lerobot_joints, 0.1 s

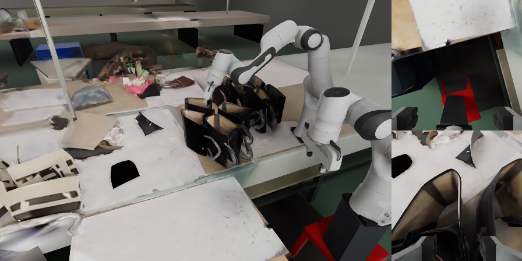R joints -2 16 6 -109 -11 142 75, 674 -269 310, 32 -7 -95, -32 -95 -4, 44. L joints 0 -38 1 -160 -1 119 44, 320 306 301, -4 -2 -100, 3 -100 2, 78. Camera 820 966 867, -6 -85 -53, -100 7 0
{"right_j1.pos": -1.8, "right_j2.pos": 15.7, "right_j3.pos": 5.6, "right_j4.pos": -109.2, "right_j5.pos": -11.1, "right_j6.pos": 142.4, "right_j7.pos": 75.4, "right_grip.pos": 57, "left_j1.pos": -0.1, "left_j2.pos": -37.6, "left_j3.pos": 0.9, "left_j4.pos": -159.5, "left_j5.pos": -0.5, "left_j6.pos": 119.3, "left_j7.pos": 43.9, "left_grip.pos": 99}

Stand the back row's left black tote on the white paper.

{"right_j1.pos": -0.9, "right_j2.pos": 19.1, "right_j3.pos": 5.0, "right_j4.pos": -105.4, "right_j5.pos": -12.8, "right_j6.pos": 142.3, "right_j7.pos": 77.5, "right_grip.pos": 58, "left_j1.pos": -0.1, "left_j2.pos": -37.6, "left_j3.pos": 0.9, "left_j4.pos": -159.5, "left_j5.pos": -0.5, "left_j6.pos": 119.3, "left_j7.pos": 43.9, "left_grip.pos": 99}
